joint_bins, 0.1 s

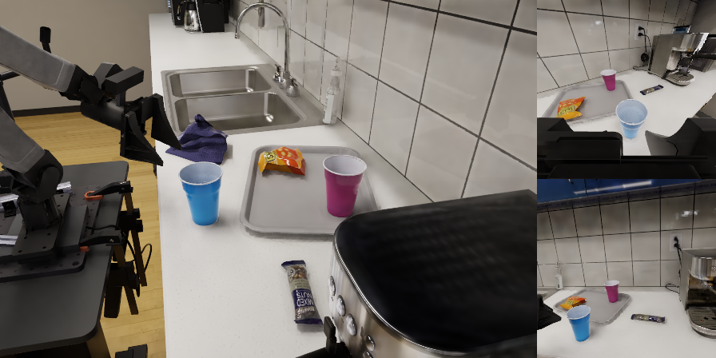R joints 47 67 28 -17 72 55, 256 53 142, 81 -52 -26, -54 -84 -2, 73. Camera 269 -740 524, 22 84 -50, 97 -26 0

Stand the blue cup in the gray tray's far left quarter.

125 142 121 152 129 123 255
